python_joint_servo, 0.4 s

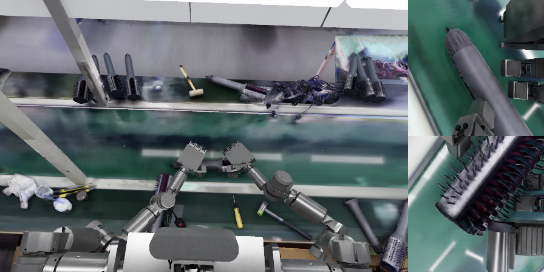R joints -79 76 -145 95 142 27 40, 494 -166 40, -1 -9 -100, -100 -6 2, 84, tips -59 -42 149, -87 -146 147, -51 -145 140, -6 -90 63. L joints -99 -103 -58 59 -54 14 -106, 496 23 40, -3 3 -100, 100 3 -3, 29, tips -57 89 122, -63 131 123, -32 137 121, -11 105 33. Camera -14 -9 1227, 48 -1 -87, 3 -100 2
right.servo_j([-1.374, 1.327, -2.532, 1.652, 2.486, 0.466, 0.706])
right.gripper.move(0.084)
right.move_thumb(-0.059, -0.042, 0.149)
right.move_index(-0.087, -0.146, 0.147)
right.move_middle(-0.051, -0.145, 0.140)
right.move_ring(-0.006, -0.090, 0.063)
left.servo_j([-1.724, -1.792, -1.015, 1.038, -0.950, 0.246, -1.857])
left.gripper.move(0.029)
left.move_thumb(-0.057, 0.089, 0.122)
left.move_index(-0.063, 0.131, 0.123)
left.move_middle(-0.032, 0.137, 0.121)
left.move_ring(-0.011, 0.105, 0.033)

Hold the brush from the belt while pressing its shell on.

right.gripper.move(0.050)
right.move_index(-0.087, -0.147, 0.147)
left.servo_j([-1.721, -1.796, -1.018, 1.036, -0.949, 0.255, -1.851])
left.gripper.move(0.054)
left.move_thumb(-0.057, 0.084, 0.127)
left.move_index(-0.063, 0.133, 0.123)
left.move_middle(-0.040, 0.157, 0.128)
